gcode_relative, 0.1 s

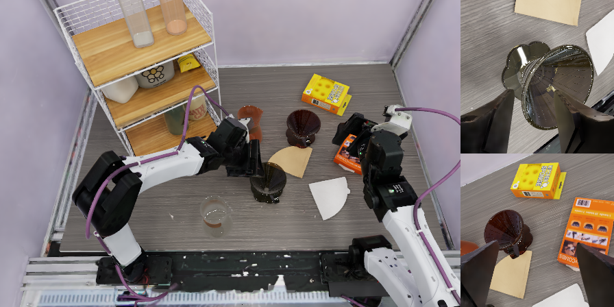R 300 -296 221, 95 -15 -27, -23 -93 -30, 86. L 256 -32 89, 31 -57 -76, -27 -82 50, 42. Camera -179 6 958, 50 3 -87, -1 -100 -4

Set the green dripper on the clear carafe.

T2 G91 G1 X-0.1 Y0.3 Z0.0 A0.1 B0.3 C-0.1 S36.8
